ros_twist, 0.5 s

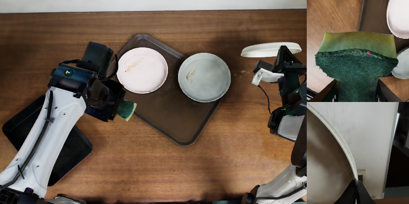R 453 -371 202, 100 -1 9, -9 0 100, 3. L 282 120 204, 12 -27 -96, 88 -42 23, 38. Camera 17 33 921, 36 -2 -93, -2 -100 1

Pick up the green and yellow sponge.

right_twist: {linear: {x: 0.012, y: 0.004, z: -0.060}, angular: {x: 0.00, y: 0.00, z: 0.00}}
right_gripper: {position: 0.000}
left_twist: {linear: {x: 0.000, y: 0.000, z: 0.000}, angular: {x: 0.00, y: 0.00, z: 0.00}}
left_gripper: {position: 0.036}
